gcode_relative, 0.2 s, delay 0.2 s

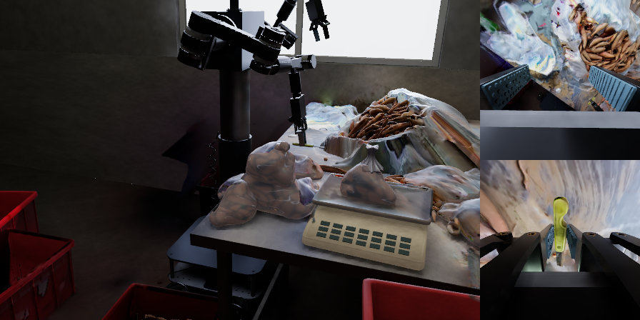R 367 14 69, 17 -1 -98, 4 100 0, 20. L 352 497 475, 32 1 -95, 62 -76 20, 84. Base. Camera 709 -1779 641, -32 88 -34, 94 34 0

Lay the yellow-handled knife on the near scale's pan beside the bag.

T1 G91 G1 X0.3 Y0.1 Z12.1 A0.0 B0.0 C0.0 S15.3
